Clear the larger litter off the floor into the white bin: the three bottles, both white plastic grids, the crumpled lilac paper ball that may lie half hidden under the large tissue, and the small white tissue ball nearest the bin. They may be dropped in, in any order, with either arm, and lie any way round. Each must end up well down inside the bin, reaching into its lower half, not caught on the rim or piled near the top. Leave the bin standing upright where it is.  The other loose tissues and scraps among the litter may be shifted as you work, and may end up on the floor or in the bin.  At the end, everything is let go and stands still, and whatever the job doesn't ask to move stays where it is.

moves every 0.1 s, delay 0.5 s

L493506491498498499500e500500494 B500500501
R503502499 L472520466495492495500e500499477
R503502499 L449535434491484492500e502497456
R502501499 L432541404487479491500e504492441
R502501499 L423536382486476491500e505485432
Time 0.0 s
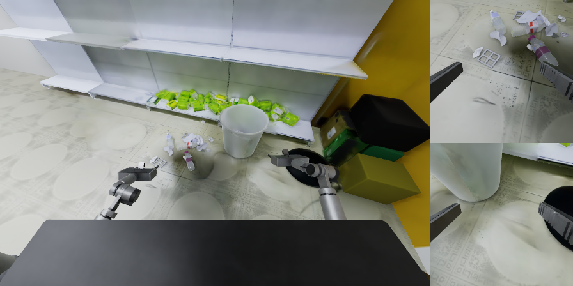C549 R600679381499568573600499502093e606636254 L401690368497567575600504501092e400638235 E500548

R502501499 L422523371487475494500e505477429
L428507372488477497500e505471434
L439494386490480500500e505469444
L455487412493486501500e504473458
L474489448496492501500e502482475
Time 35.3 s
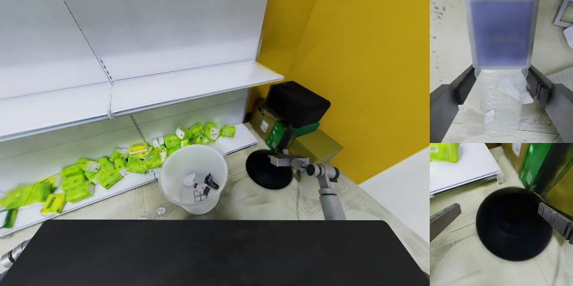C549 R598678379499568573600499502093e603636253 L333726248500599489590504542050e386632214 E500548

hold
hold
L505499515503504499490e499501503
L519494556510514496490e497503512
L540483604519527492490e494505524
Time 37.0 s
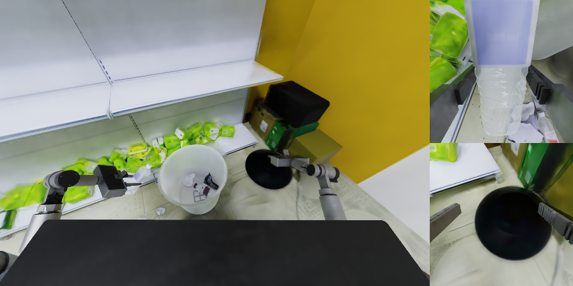C549 R597679379499569573600499502093e603636252 L407668339547578541553512416050e378632243 E500548

L512488491504507500490e499498506
L501498499
hold
hold
hold
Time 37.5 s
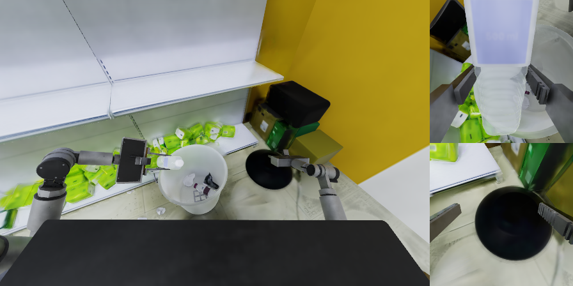C549 R598679379500569573600499501093e603636252 L454626332578556529490557418050e375629259 E500548

L496494499505499495526
L491488498509498490526
L489488496508498488520
L489488496508498488507
L490487497509498489500
L490487497509498489500
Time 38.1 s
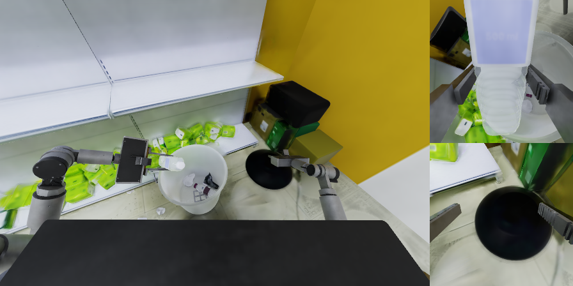C549 R598679379500569573600499501093e603636252 L453624332579553531491561421054e376629257 E500548

L494493498504499493500
hold
hold
hold
hold
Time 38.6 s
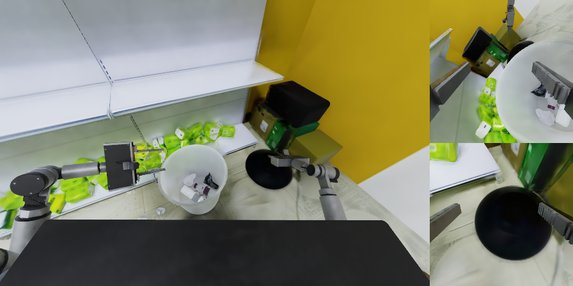C549 R598679379500569573600499502093e603636252 L447616330587528541508574433074e377632241 E500548

L496506504499498501500e501500499
L485523514495494503500e501501497
L469547526490489505500e501501496
L453569532486484509500e502501495
L439589528482481512500e503501494
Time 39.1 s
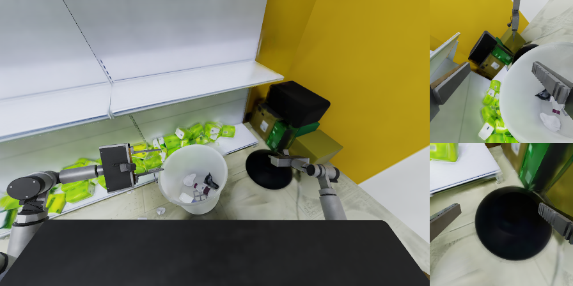C549 R598679379500569573600499502093e603636252 L447617330587526541509574433074e378633238 E500548

L427605517480480514500e503501493
L417617500477479517500e503501492
L412620478475480519500e504501492
L411617456474483520500e504501492
L415608437473485519500e503501493
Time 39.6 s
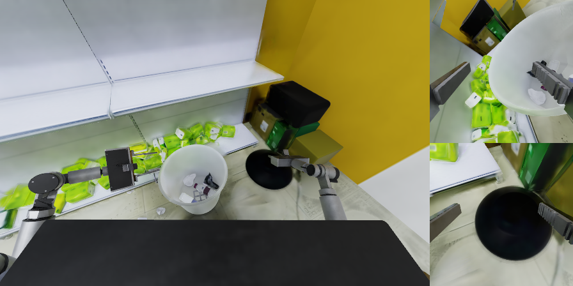C549 R598679379500569573600499502093e603636252 L427646343571547553517561422074e379633236 E500548

L422594423473488519500e503501493
L432577416475492517500e503501493
L444559419478495515500e503500494
L457542429482497512500e503500494
L470527445487498508500e502500495
